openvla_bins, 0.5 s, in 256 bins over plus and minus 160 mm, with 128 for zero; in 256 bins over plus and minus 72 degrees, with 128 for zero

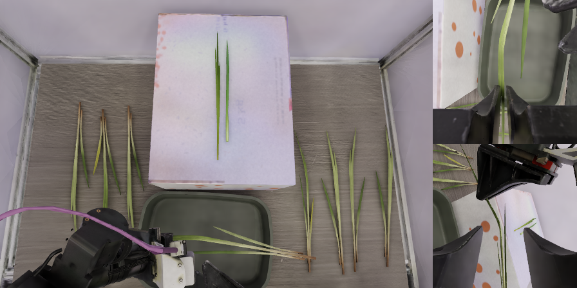R -26 231 489, -75 -62 22, 29 -62 -73, 52. L -90 184 541, 68 3 73, 6 99 -11, 6. Camera 851, 2 -21 -98

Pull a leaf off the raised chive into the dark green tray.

126 113 139 128 128 127 153 127 128 128 128 128 128 6
